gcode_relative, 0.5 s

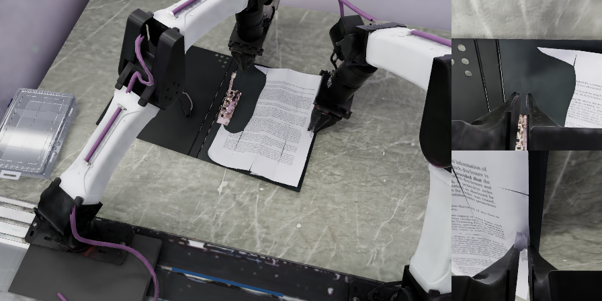R 353 -105 26, 1 22 -98, -14 -97 -22, 10. L 481 79 40, 24 -3 -97, -14 -99 -1, 6. Camera -111 -5 712, 46 10 -88, 22 -97 0

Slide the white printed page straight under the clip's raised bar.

T1 G91 G1 X0.2 Y-1.2 Z0.5 A-0.4 B-0.1 C0.2 S21.3
T2 G91 G1 X0.0 Y0.0 Z0.0 A0.0 B0.0 C0.0 S6.9
